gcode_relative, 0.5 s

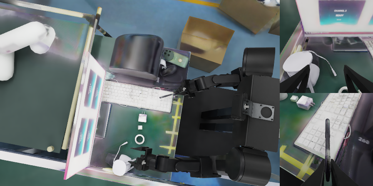R 242 -92 69, 65 31 -70, 44 -90 1, 11. L 429 280 191, 91 1 -42, 1 -100 0, 62. Camera 424 126 1260, 2 -15 -99, -98 -19 1

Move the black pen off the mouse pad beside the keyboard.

T1 G91 G1 X3.9 Y73.8 Z-4.1 A-0.1 B-0.2 C6.3 S0.0
T2 G91 G1 X0.0 Y0.0 Z0.0 A0.0 B0.0 C0.0 S61.9
